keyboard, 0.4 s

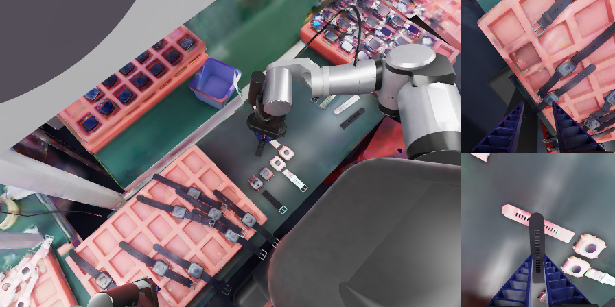R 112 820 341, 0 100 0, 94 0 -33, 18. L -171 696 -126, 0 100 -1, -27 1 96, 44. Camera 862, 0 94 33, 100 0 0

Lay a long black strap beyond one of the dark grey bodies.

R> a24 r1 s21 q17 x18 L> x1
